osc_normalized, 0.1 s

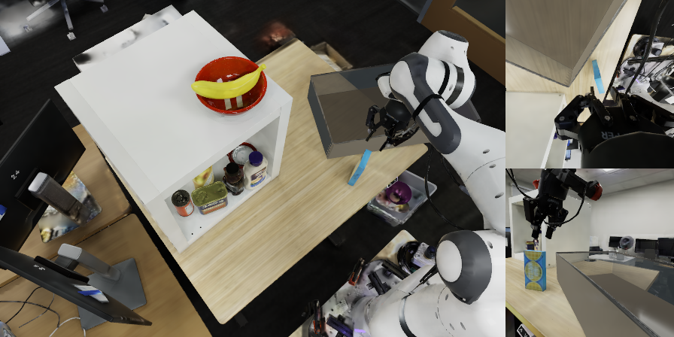R 367 -267 183, -3 35 -94, -100 -8 0, 44. Camera 189 366 1078, 34 -30 -89, -64 -76 1

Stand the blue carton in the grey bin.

[0.001, 0.031, -0.051, 0.000, -0.002, 0.129, -0.02]
